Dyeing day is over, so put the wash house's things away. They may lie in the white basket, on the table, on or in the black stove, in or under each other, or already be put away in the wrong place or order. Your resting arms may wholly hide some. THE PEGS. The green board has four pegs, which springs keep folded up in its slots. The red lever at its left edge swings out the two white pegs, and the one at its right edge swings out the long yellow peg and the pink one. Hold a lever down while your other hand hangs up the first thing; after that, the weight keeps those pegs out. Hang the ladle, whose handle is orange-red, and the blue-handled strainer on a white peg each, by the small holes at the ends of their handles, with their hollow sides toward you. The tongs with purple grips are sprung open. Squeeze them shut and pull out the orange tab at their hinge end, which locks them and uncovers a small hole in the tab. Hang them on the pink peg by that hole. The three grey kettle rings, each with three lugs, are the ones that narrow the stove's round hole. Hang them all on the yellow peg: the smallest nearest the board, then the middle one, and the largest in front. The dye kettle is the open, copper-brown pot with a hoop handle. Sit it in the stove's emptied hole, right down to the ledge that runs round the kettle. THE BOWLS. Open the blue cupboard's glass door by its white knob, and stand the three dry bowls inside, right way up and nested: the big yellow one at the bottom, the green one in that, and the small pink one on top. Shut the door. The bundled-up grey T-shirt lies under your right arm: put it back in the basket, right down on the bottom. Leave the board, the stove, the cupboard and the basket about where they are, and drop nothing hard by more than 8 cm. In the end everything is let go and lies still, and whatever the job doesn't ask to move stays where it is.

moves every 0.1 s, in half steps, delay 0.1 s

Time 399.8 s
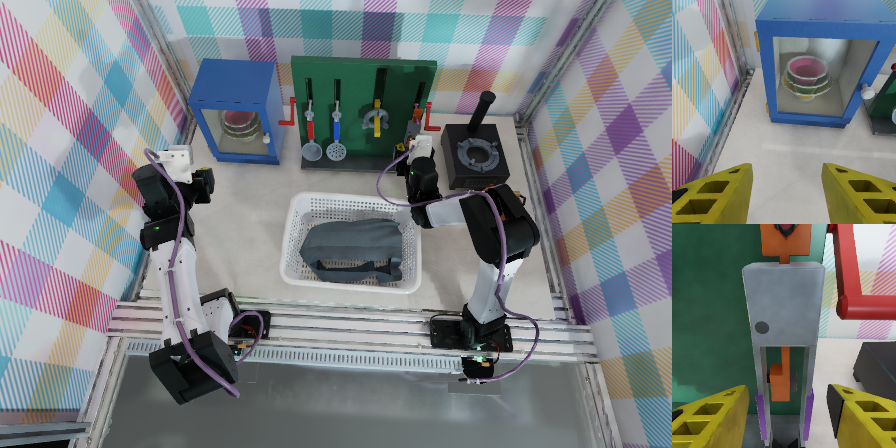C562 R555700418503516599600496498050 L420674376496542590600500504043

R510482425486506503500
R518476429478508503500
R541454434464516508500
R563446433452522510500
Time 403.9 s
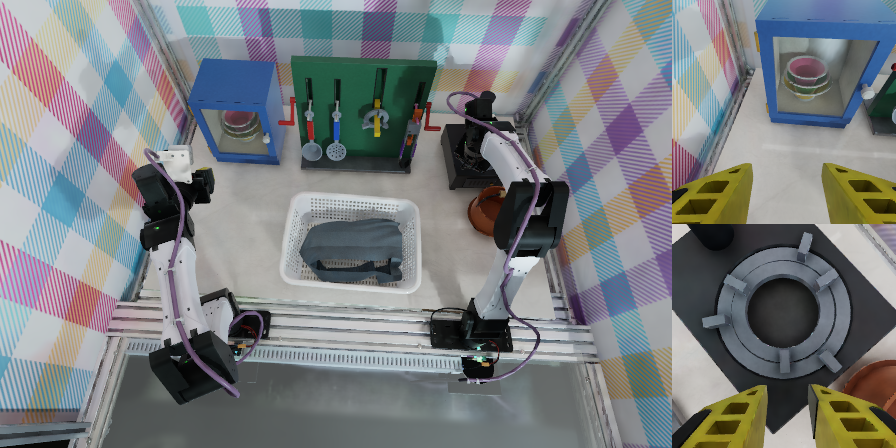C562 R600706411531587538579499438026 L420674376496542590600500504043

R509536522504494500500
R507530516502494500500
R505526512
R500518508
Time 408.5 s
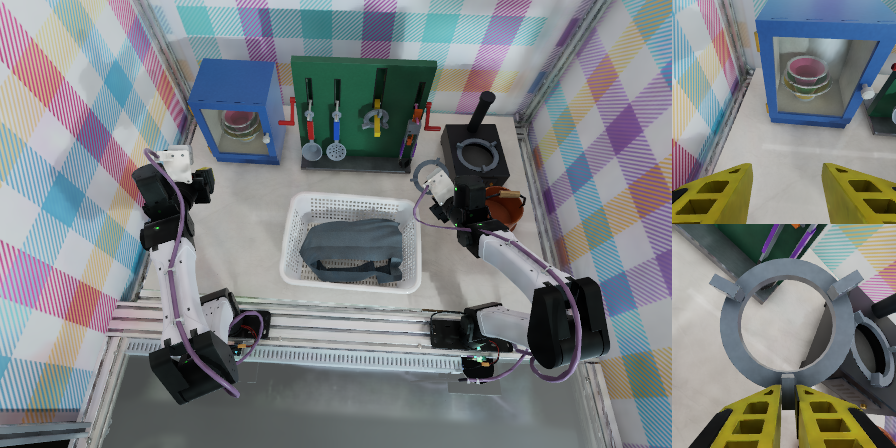C562 R572703384494556583571445543008 L420674376496542590600500505043

R421378526576444462493
R421374528578446464493
R421374530578450464493
R419382528576452464493
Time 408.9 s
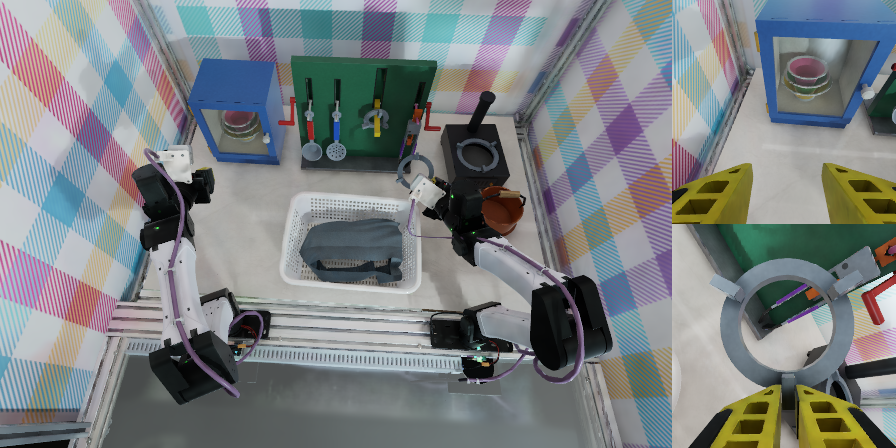C562 R561695387478537590543420543008 L420674376496542590600500505043

R419390526572456464493
R421388526572460466493
R421384528574464468493
R422376532577466470493
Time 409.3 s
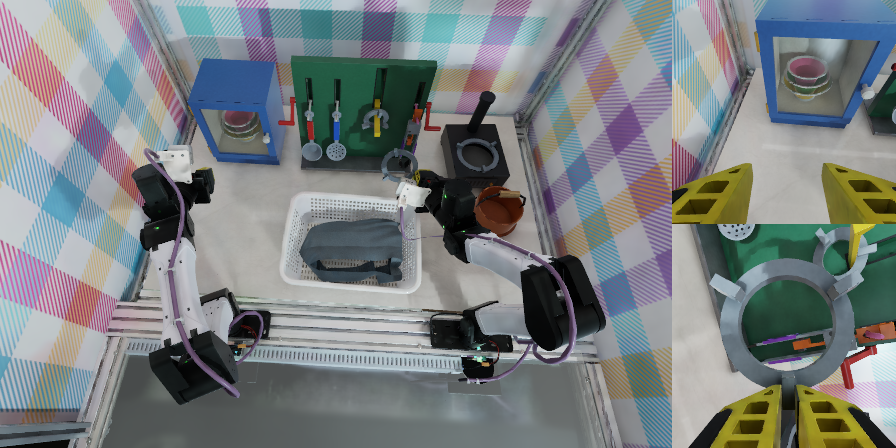C562 R553693390468527591520408534008 L420674376496542590600500505043

R422370536575470476493
R426364538573472480493
R439378529562478491493
R453394520550484497493
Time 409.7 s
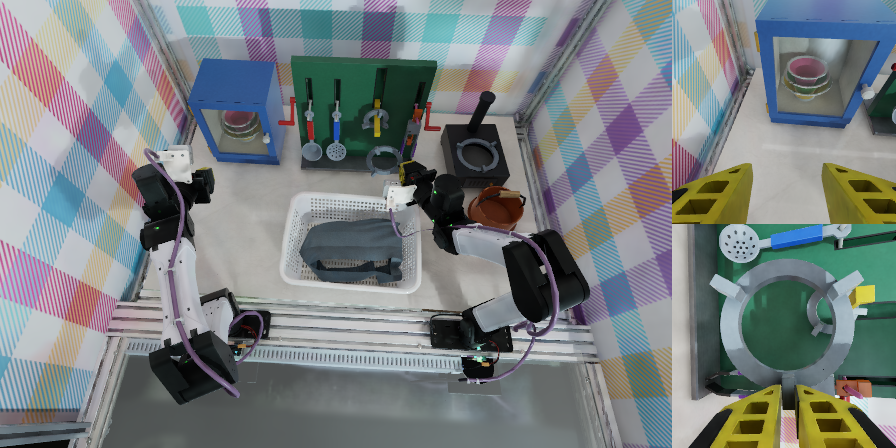C562 R543689396458515589499401516008 L420674376496542590600500505043

R466406510540488504493
R472408503534490508493
R478408501533490510493
R478408501531492510493
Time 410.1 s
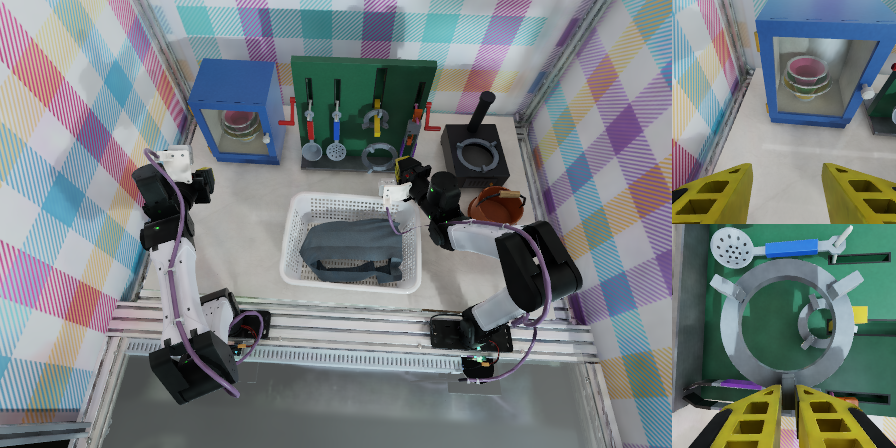C562 R541689397456513589495401512008 L420674376496542590600500505043

R478410501531492510493
R480410501529492511493
R484420499527494511493
R490438497520496509493
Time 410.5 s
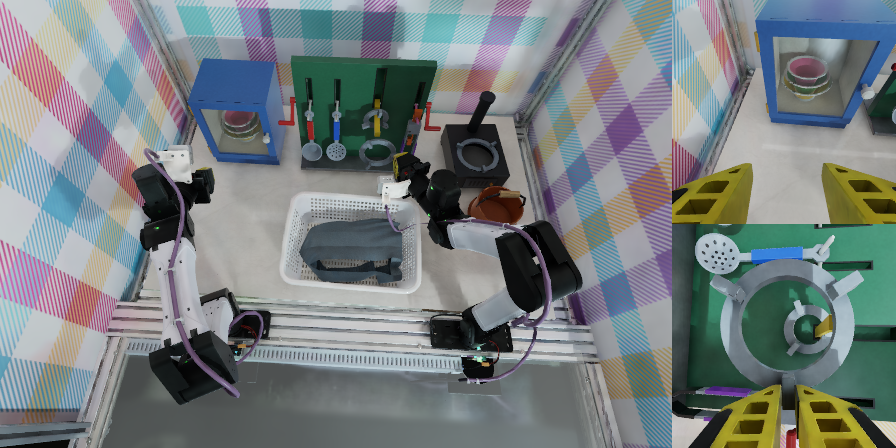C562 R539684398454508589497400507008 L420674376496542590600500505043

R496456494514498507493
R500468496510498505493
R502476498506500504493
R504482498
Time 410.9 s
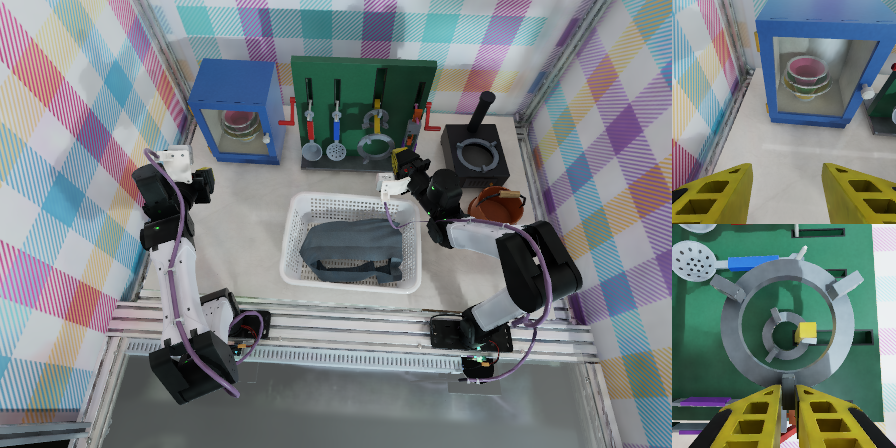C562 R538679397452501588499400501008 L420674376496542590600500505043

R504490500
hold
R502506502
R502508502
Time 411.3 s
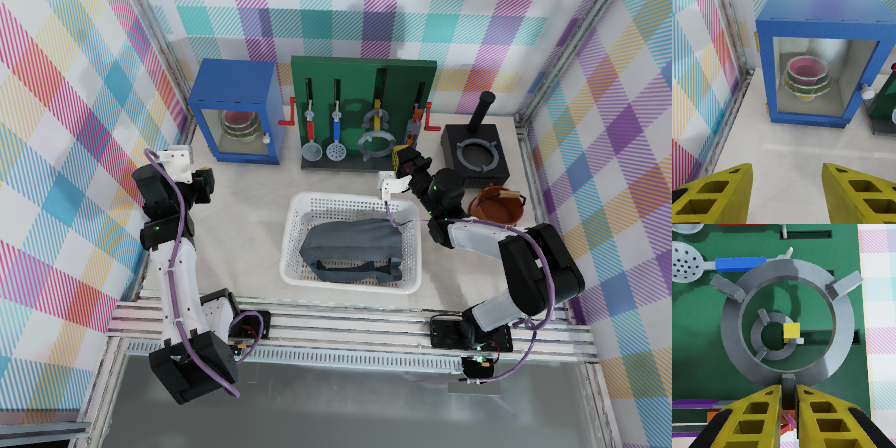C562 R538677397452498588500400498008 L420674376496542590600500505043

R502508502
R502508502
R502508502
R502508502
R502508502
R500508502
R500508500
R500508500
R502506502
R500508508498498500493
R499510514496496498493
R498508530496496498493
R498510544496494498493
R501522552494496498493
R501530552494496498493
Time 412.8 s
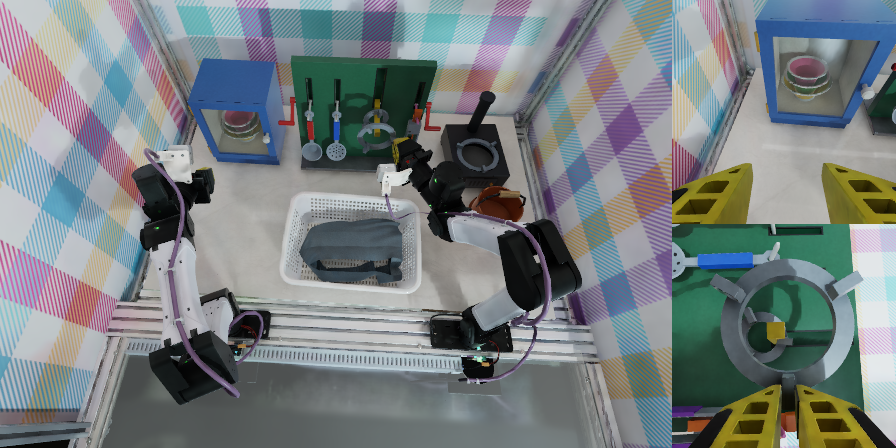C562 R538674403452496587501400496008 L420674376496542590600500505043

R498540548494496498493
R496542546
R498542540
R498532534
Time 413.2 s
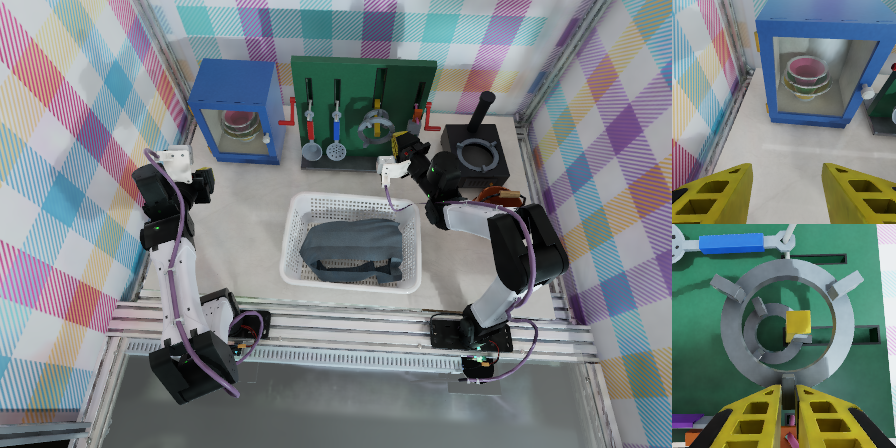C562 R538679410452500587500400500008 L420674376496542590600500505043

R499522528
R499512520
R499510518
R499512516
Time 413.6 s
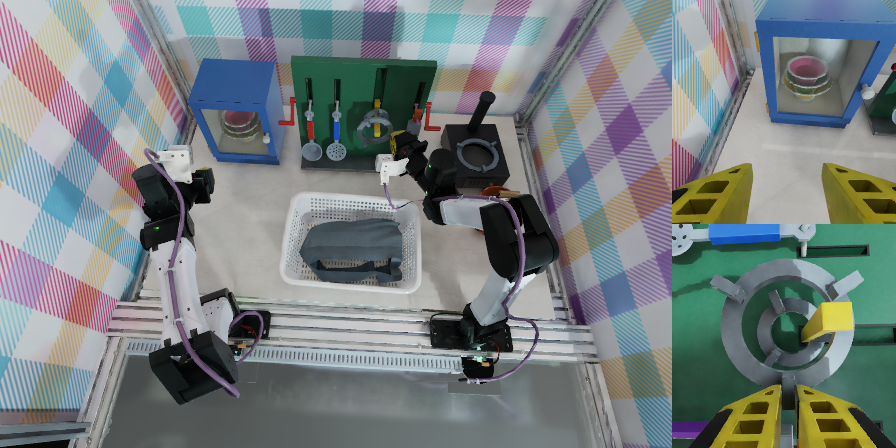C562 R538682413451500587500400500008 L420674376496542590600500505043

R499516518
R501520516502498500493
R501520514
R503520512500500500493
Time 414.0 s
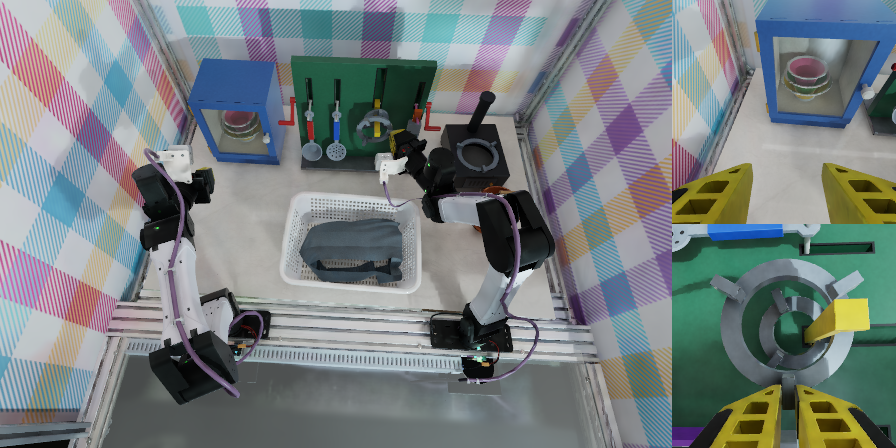C562 R538683415451500587500400500008 L420674376496542590600500505043

R503516510
R502514508
R502512508
R502512508
R502512508
R502512508
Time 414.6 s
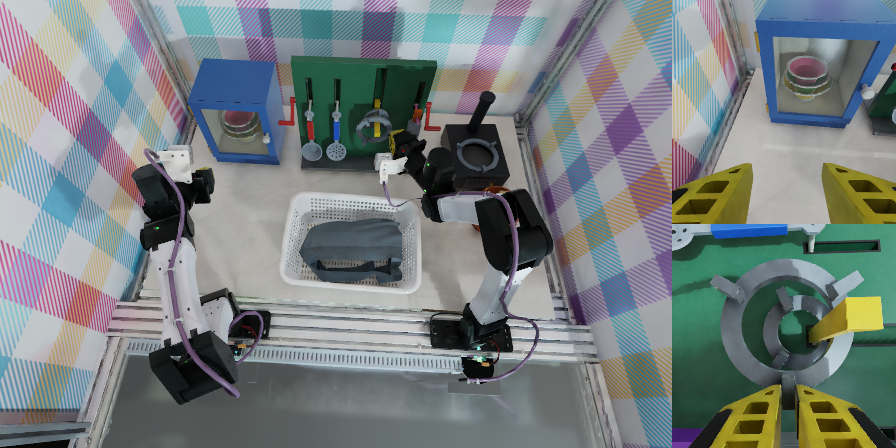C562 R538684416451500587500400500008 L420674376496542590600500505043

R502510506
R500508502
R498506500
R498506498
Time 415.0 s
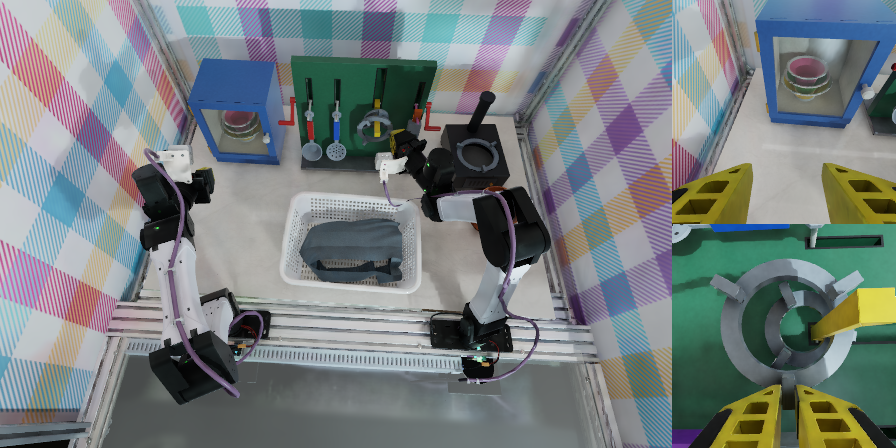C562 R538684417452499588500400499008 L420674376496542590600500505043

R498506498
R498506498
R498506498
R498506498
R498506498
R498506498
R498506498
R498506498
R498506498
R498504498
R500504498
R500504498
R500506498
R500504498
R498504498
R500506498498498498520
R500506500498498498520
R500506500498500498516
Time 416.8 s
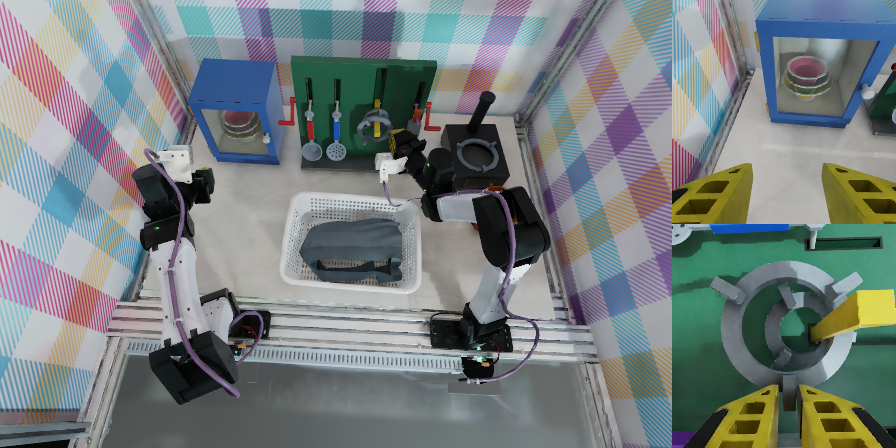C562 R538684416451499587501400499019 L420674376496542590600500505043

R504504502
R506504502
R506502502
R507502488500506500500
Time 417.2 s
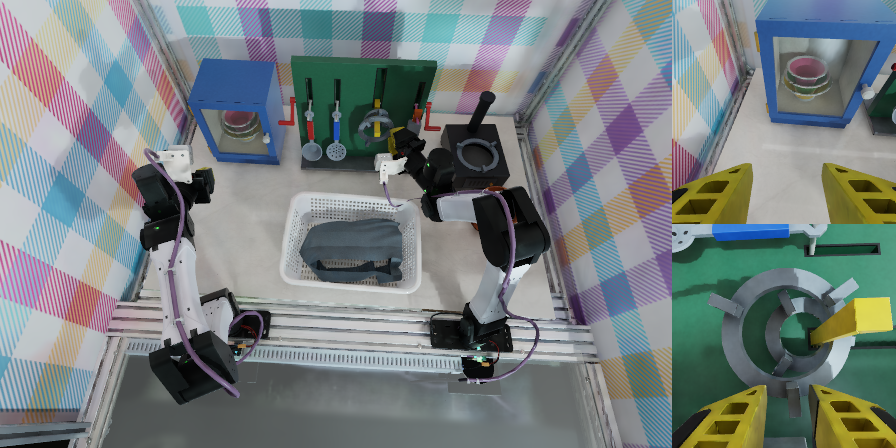C562 R537684416449499586501400499027 L420674376496542590600500505043

R509500476500506500500
R509508447496506500500
R510500425496508500500
R517488409488510503500
R529480408478512505500
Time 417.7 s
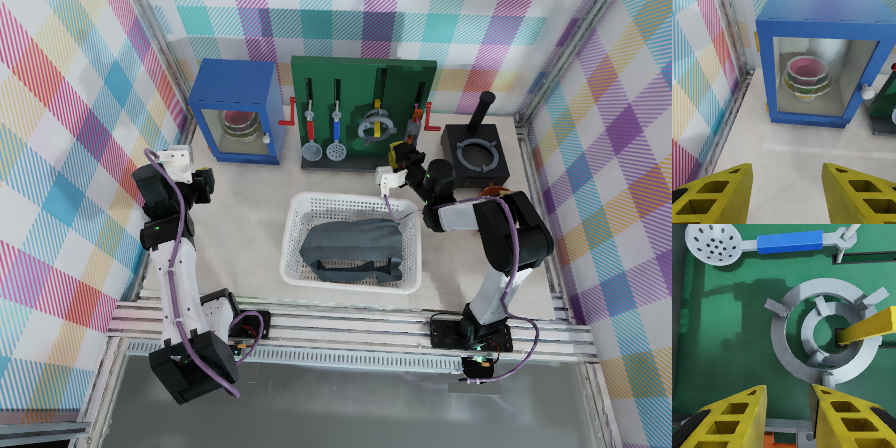C562 R538692408449507586498400507027 L420674376496542590600500505043

R564470419463522512500
R588474427447530517500
R607486438431538522500
R621510446419546524500
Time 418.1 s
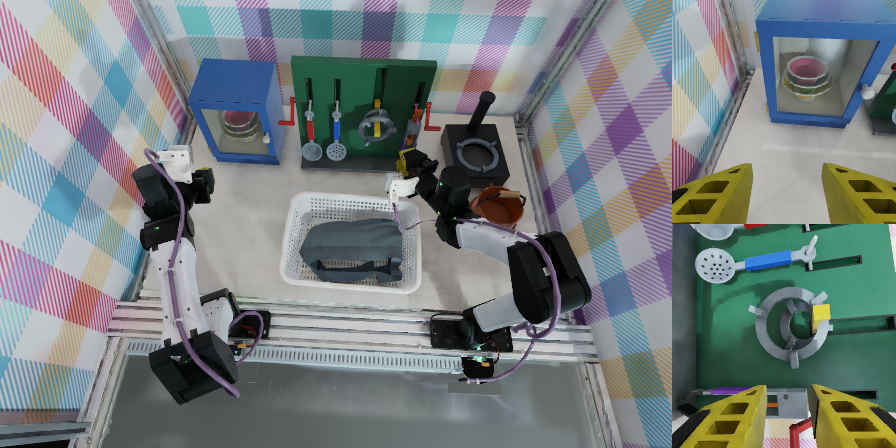C562 R544681395452513587506402518027 L420674376496542590600500505043

R618530460411552527500
R610532464411554529500
R604532463413556530500
R602526459417560530500
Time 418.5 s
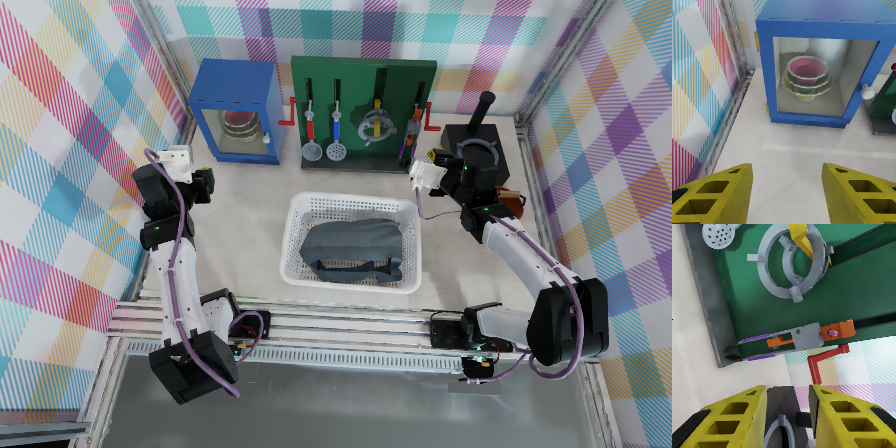C562 R560679392467539586527416548027 L420674376496542590600500505043

R598518451421562530500
R591514445425562530500
R589520437423564528500
R586522428423566528500
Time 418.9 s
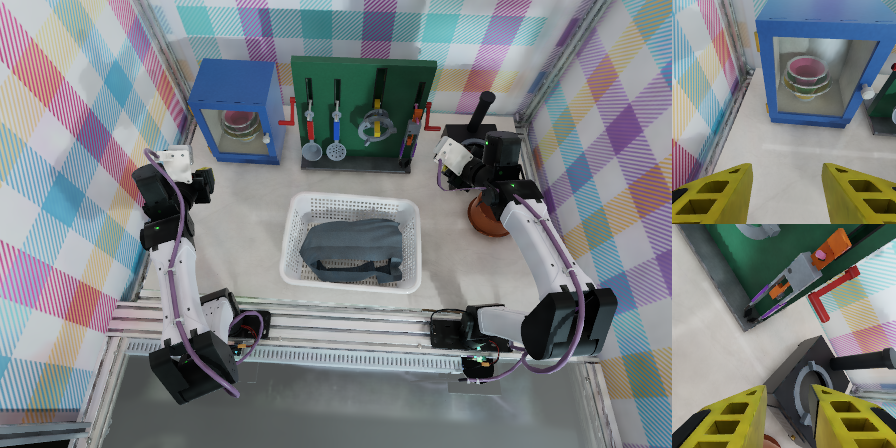C562 R575676389482564575558445561027 L420674376496542590600500505043

R584516424425568526500
R580510420429570526500
R577512436433570523500
R576514450435570523500
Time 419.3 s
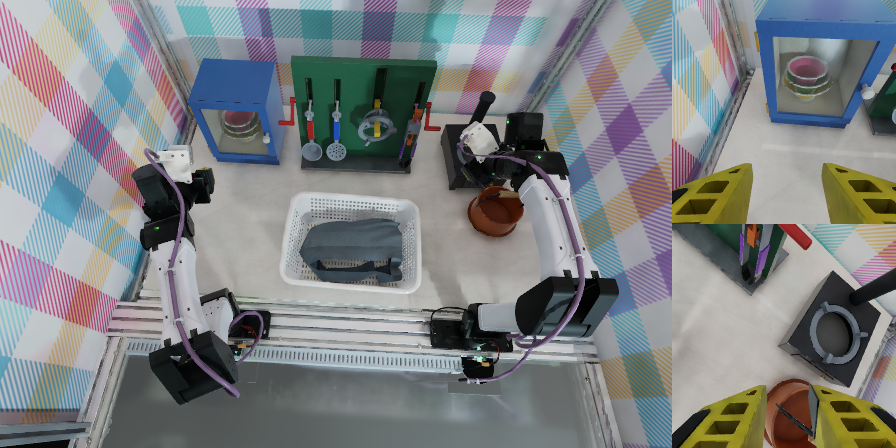C562 R588675385492581557582473550027 L420674376496542590600500505043

R575530484443566519500
R573540510447560515500
R566556529454550510500
R560560543462542508500
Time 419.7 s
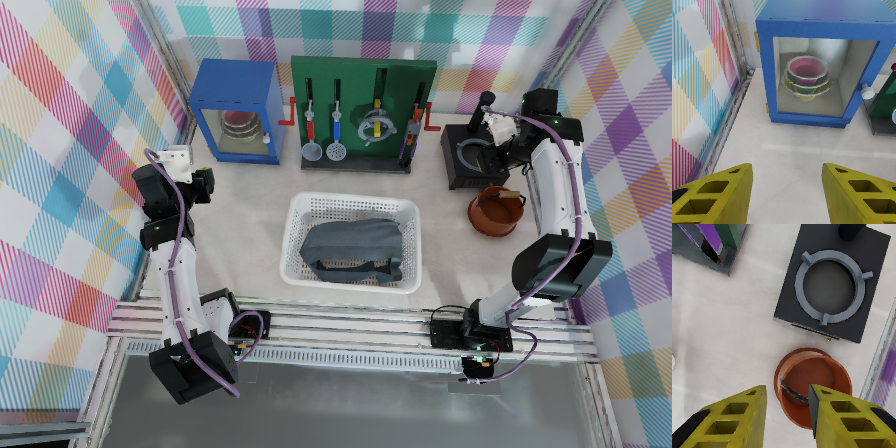C562 R598679392496592539596492527027 L420674376496542590600500505043

R554568539468534504500
R550566542474528501500
R544566534476522499500
R540564530478520497500
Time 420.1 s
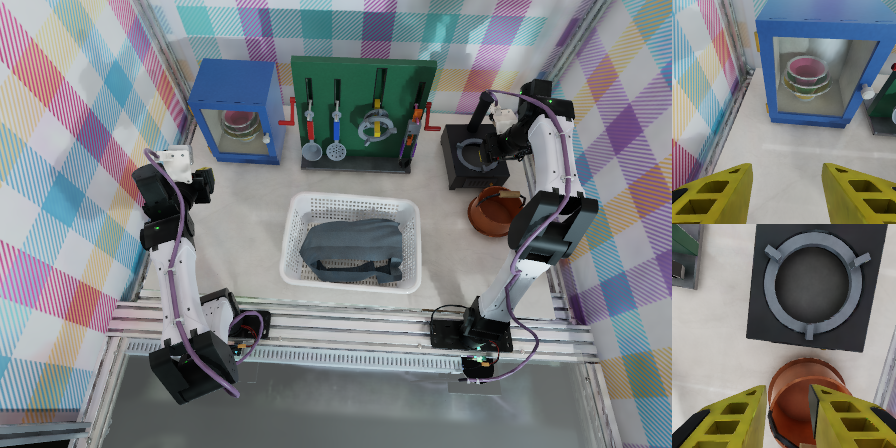C562 R605691404496595530599500514027 L420674376496542590600500505043

R533550514482514497500
R528536501484510495500
R521516489488506495500
R517502487492504494500
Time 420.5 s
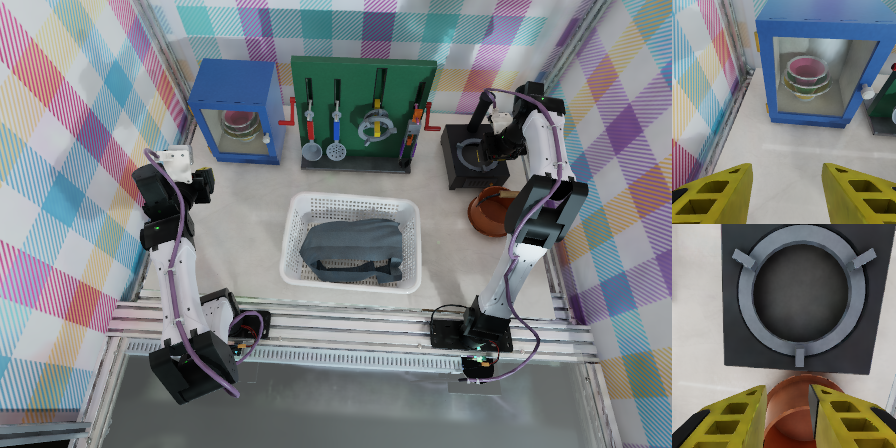C562 R607699408496597525600502510027 L420674376496542590600500505043

R515498483492504494500
R515500481490504493500
R515500481490504493500
R515502481490504493500
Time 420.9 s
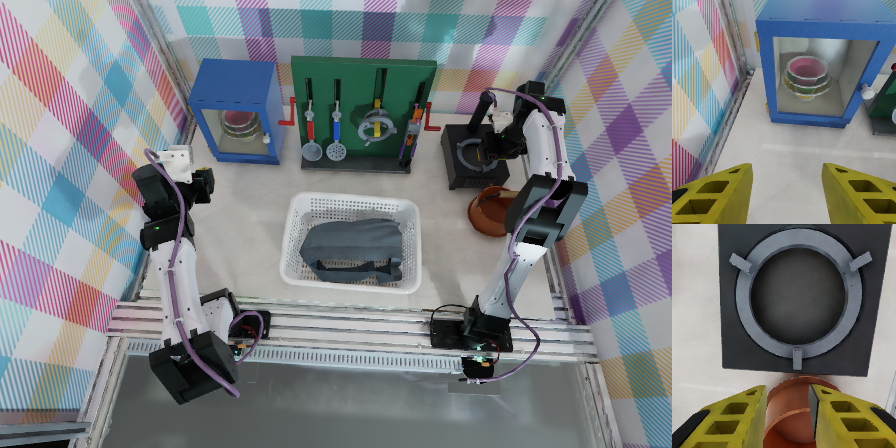C562 R608698409497597526600501509027 L420674376496542590600500505043

R511504481490502495500
R507506482490502497500
R503506488494500498500
R502502492
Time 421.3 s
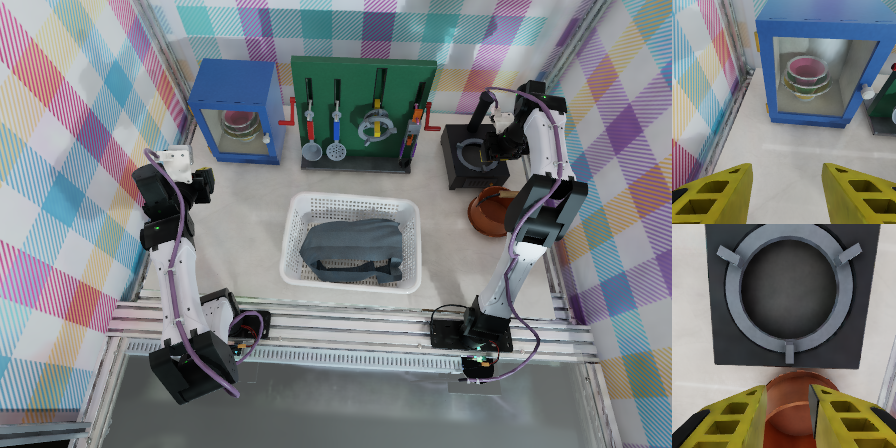C562 R609699407499597523600499508027 L420674376496542590600500505043

hold
hold
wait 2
R500508506502500500509
R501516512504500500509
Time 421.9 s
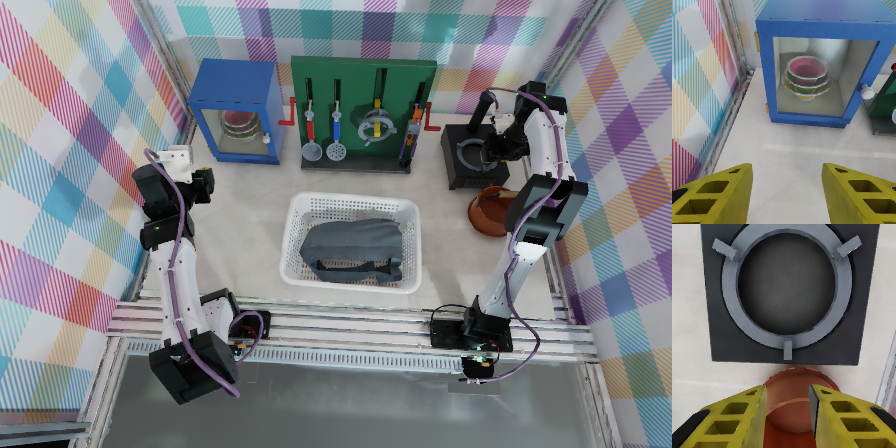C562 R610699407500598522600499508031 L420674376496542590600500505043

R503538516506500500505
R505556518
R503558520506502500500
R503546524508502500500
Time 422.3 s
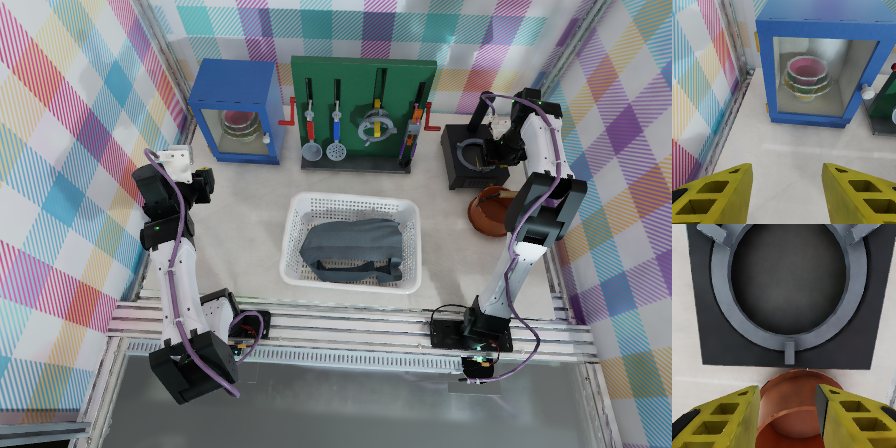C562 R610705406499598519600499508036 L420674376496542590600500505043

R503540526508502500500
R501540522506502500500
R499538518
R499534512502500500500
